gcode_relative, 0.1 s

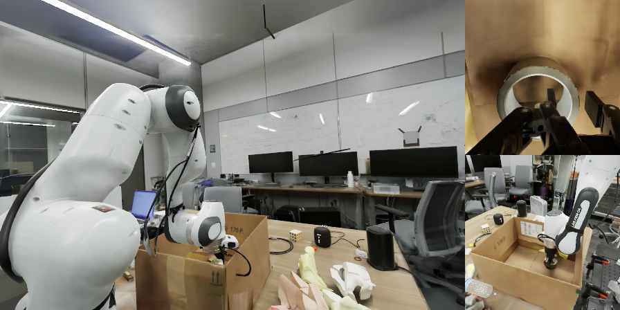R 448 96 46, 0 0 -100, -14 99 0, 35. Camera -91 -386 538, 82 57 3, 57 -82 -6

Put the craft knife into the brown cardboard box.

G91 G1 X-0.3 Y0.1 Z4.7
